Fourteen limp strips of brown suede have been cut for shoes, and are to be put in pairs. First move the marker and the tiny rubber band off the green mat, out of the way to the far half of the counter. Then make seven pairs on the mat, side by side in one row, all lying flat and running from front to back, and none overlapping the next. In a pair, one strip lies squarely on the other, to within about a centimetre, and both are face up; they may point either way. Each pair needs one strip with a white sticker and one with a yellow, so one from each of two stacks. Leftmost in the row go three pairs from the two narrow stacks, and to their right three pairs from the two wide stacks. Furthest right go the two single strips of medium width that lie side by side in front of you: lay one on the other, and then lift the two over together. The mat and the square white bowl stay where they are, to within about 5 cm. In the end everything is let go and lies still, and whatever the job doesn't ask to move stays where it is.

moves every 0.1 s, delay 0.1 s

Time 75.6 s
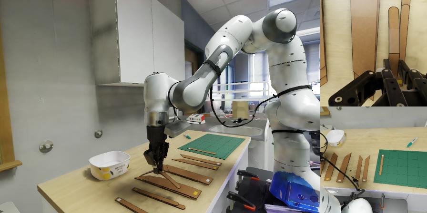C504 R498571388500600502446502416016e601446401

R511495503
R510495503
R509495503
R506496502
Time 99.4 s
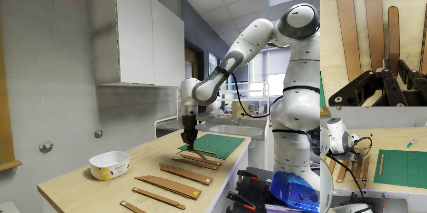C504 R539571444501600499435499424016e629441404

R528497544502500500490
R528497543
R528498543
R528498543
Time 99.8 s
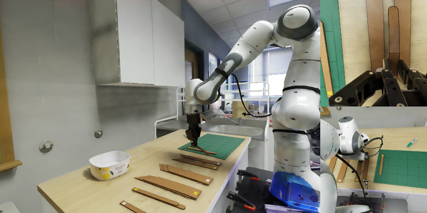C504 R546571457500600499434499424016e631441405

R527498543
R527497544
R526497546
R525497546
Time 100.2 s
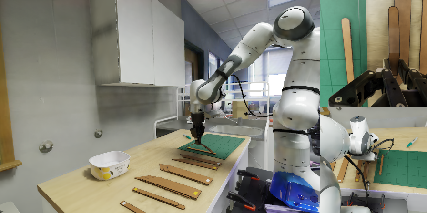C504 R555571468500600499434499425016e632441406

R525497548
R524499550
R524500550502499498490
R524505550502499497490
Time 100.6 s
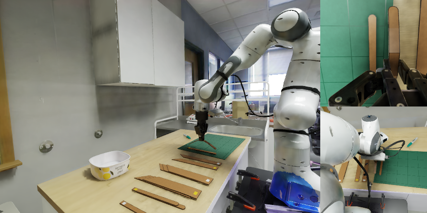C504 R562570479498600499434498425016e633441408

R523509550502499497490
R519521543502498497490
R514529535501498497490
R508527525501499497490
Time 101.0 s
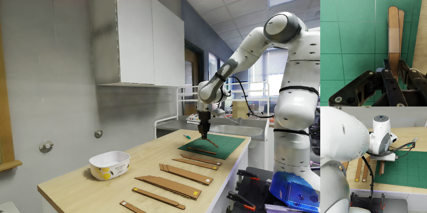C504 R569572490498600500435499424016e630442412

R502527518
R499525514
R498522511
R498517510
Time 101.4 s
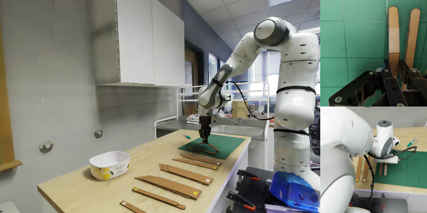C504 R571580493499600500435500424016e624442416

R498514509
R498512509
R497512508
R497512508
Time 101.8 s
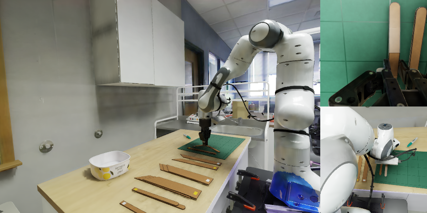C504 R571584494500600500435500424016e621443419

R497510507
R497510507
R497510506
R497508506
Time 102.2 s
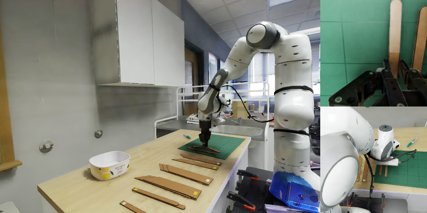C504 R571586494500600500435500424016e619444420

R497506506
R496504506
R496503506
R496502505
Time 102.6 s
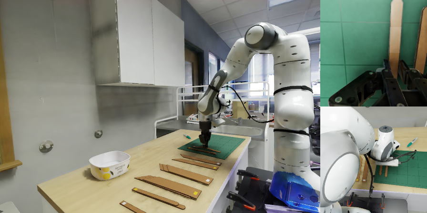C504 R572587494500600501435500424016e617444421

R496502504
R497501503
hold
hold
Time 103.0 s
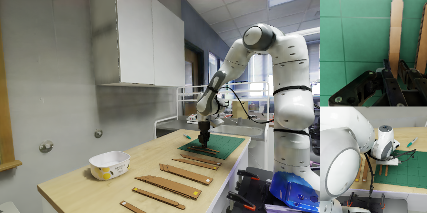C504 R570588495500600501435501424016e616445422

hold
R502499499
R502499499
R501499498
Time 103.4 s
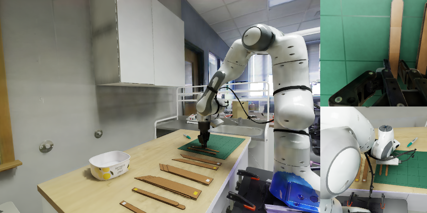C504 R570588496501600501435501424016e615445422

R501499498
R501499498
R501499498
R501499498
R501499498499500500523
R501499498499500500523
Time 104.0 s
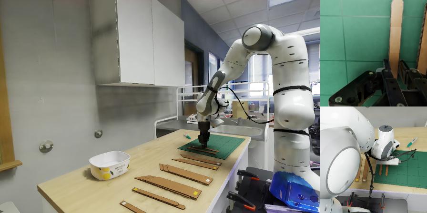C504 R570588496501600501435501424016e616445422

R501499498499500500523
R501499498499500500515
R501499498499500500507
R501499498
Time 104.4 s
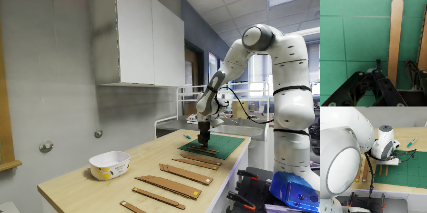C504 R570588496501600501435501424039e616445422

hold
hold
hold
hold
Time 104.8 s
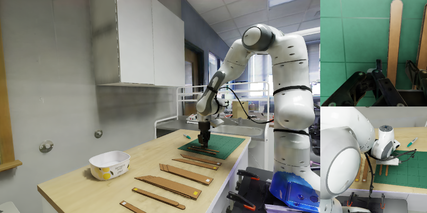C504 R571588495501600500435501424039e616445422

hold
hold
R500486500
R499473499
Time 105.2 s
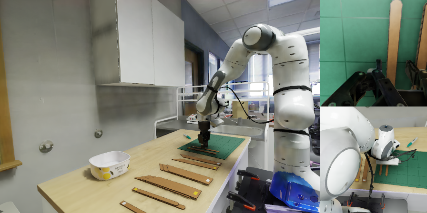C504 R571588495501600500435500424039e617445421

R494464492
R489459486
R483467475
R477476467
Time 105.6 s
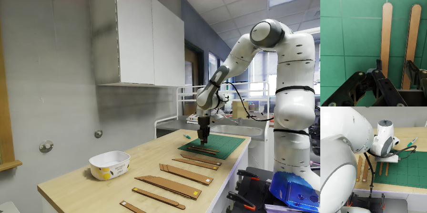C504 R569579493500600499436499423039e622443417

R474488460
R474497457502500498500
R476501458502500498500
R476502459502499498500
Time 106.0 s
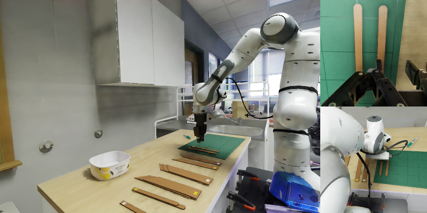C504 R560574482499600498437498423039e627442412

R476502460503499499500
R476501460503499499500
R476501460503499499500
R475501460
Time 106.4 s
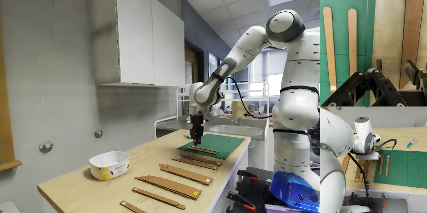C504 R552574470500600498439499421039e627441410

R475501461
R474502461502500500500
R473502460502499500500
R473502460
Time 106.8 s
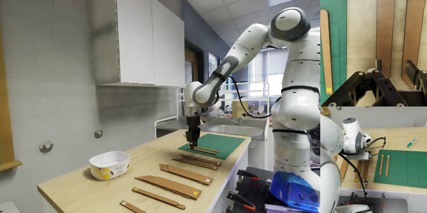C504 R545574458501600499441500419039e627441408

R472502459
R471503459501500500500
R470503460
R469503460501500500500
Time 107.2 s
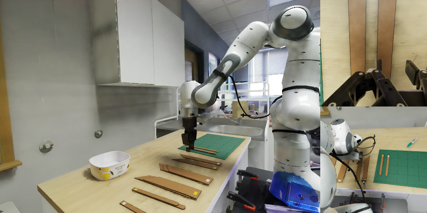C504 R537574446501600500443500418039e626441406

R467504461
R466505461501500500500
R465506461
R464507461501500499500
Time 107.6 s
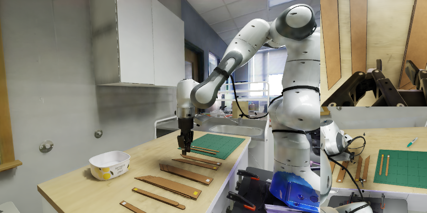C504 R530573433500600500445500416039e624441405

R463508461
R463508460500500499500
R463509459
R463509459500500499500
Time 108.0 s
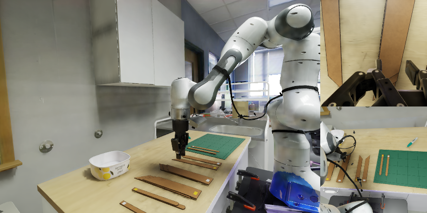C504 R522572422499600501447500415039e620442404

R464509459
R464509458500500498500
R464509458
R464509458
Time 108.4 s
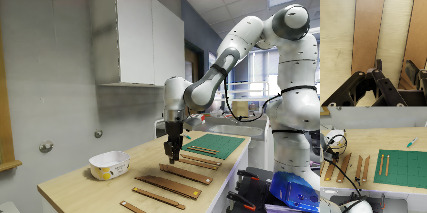C504 R513572410499600501449500414039e614443403

R463509458
R464509459
R464512459
R464514459
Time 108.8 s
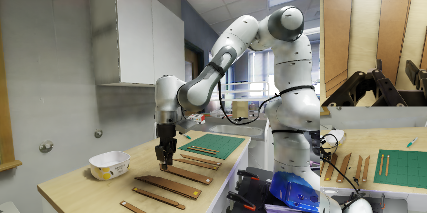C504 R505572398499600499449499414039e607444402

R466516463
R469521467
R472526472
R478524481
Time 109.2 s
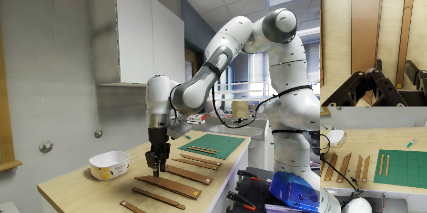C504 R498574387499600499449499414039e599447401

R482527487
R485528490
R487526492
R488526493
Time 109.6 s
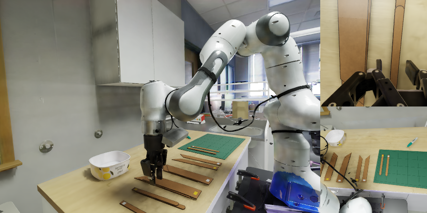C504 R495579384502600500449501414039e594450401

R488524494
R489523495
R489519496
R490519496
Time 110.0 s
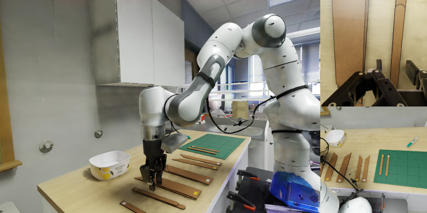C504 R495583383502600500449501414039e591451401

R490518496
R490519496
R490518496
R490518496
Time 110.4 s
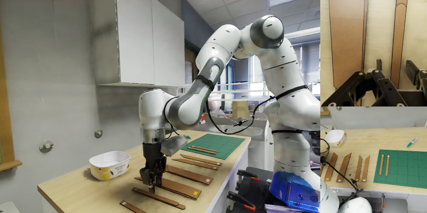C504 R495585383502600500449501414039e589452401

R490516497
R491513497
R491512497
R491511497
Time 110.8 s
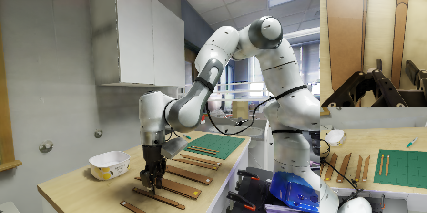C504 R494587383502600500449501414039e588453401

R491510497
R491510497
R492510497
R494508497
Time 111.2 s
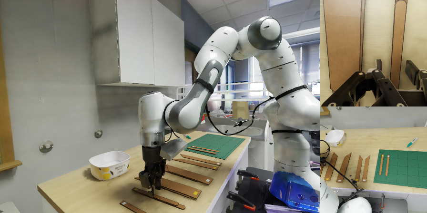C504 R493588383501600501448501414039e587453401

R496504498
hold
R500498500
R501497500
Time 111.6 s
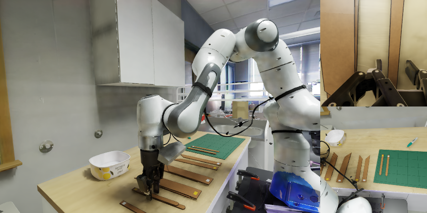C504 R492590382501600501448501415039e585455401

R502498501
R503498501
R503498501
R503498501
R503498501
R503498501
R503498501
R503498501
R503499501
R503499500
R503500500
R503500500
R502500500
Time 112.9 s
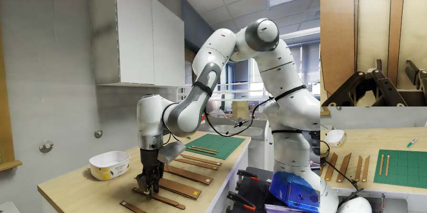C504 R492590382500600501448501415039e585454401

hold
hold
R500500500500500500461
R500500500500500500461
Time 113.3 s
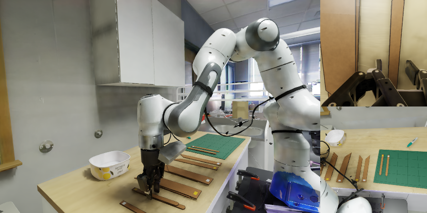C504 R492590382501600501448501415038e585454401

R500500500500500500464
R500500500500500500473
R500500500500500500482
R500500500500500500484
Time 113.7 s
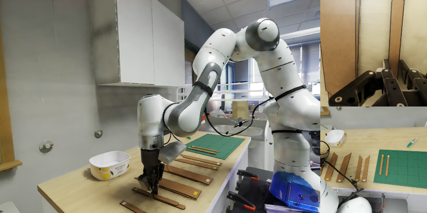C504 R492590382501600501448501415016e586454401

R500500500500500500484
R500500500500500500484
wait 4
R501480500
R502459501
R511450503
R520449505
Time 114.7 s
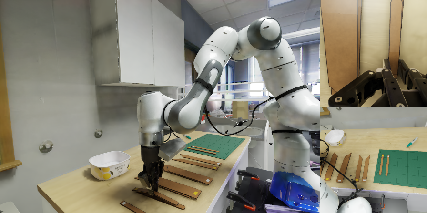C504 R492585383501600502448502415016e588453401

R527461507
R530475508
R528486507
R523492505
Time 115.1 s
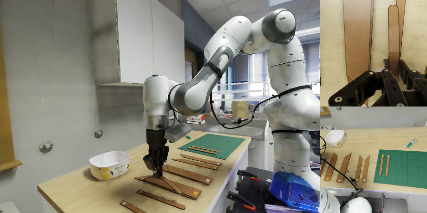C504 R498573385500600503447502415016e599447400

R518494504
R514495502
R512495502
R510494502
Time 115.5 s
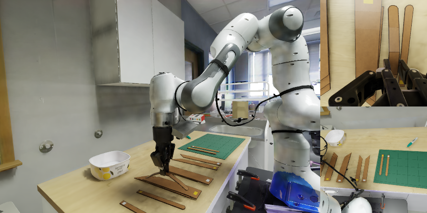C504 R503572386500600503447503415016e605445400

R510494502
R509494501
R506495500
R504497499
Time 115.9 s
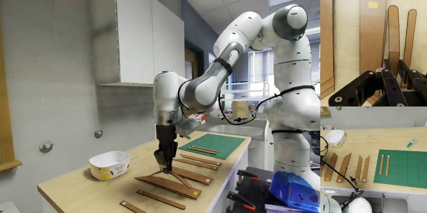C504 R506570387500600503447503415016e607444400

R501498499
hold
hold
R499499499
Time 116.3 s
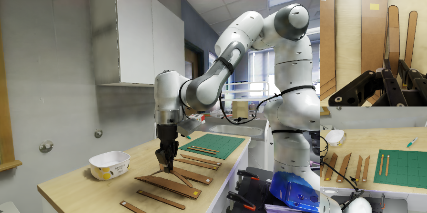C504 R507570387500600503447503415016e609444400

hold
hold
hold
hold
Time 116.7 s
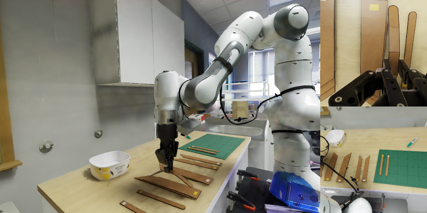C504 R507570387500600501448501415016e609444400

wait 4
R506499511
R512499523500501500490
R520500535500502500490
R526500543
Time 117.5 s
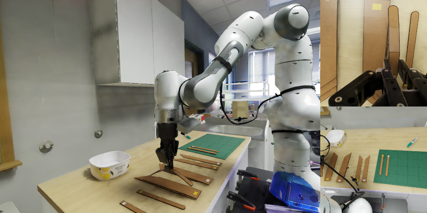C504 R508570390501600501447501415016e610444400

R530501544500503501490
R531500543500503501490
R531500542500503502490
R530500541500502502490
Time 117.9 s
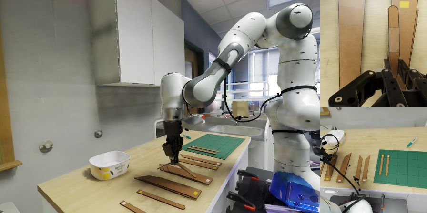C504 R515570403502600500445502416016e615442402

R529501542500502502490
R529501542500502502490
R528501541500503503490
R528501541501503503490
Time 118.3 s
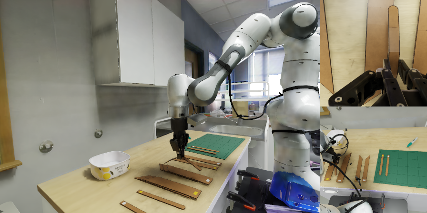C504 R523569415503600500443502418016e621441402

R527501541501503503490
R526502541501502503490
R526502543501502503490
R526502544502502503490
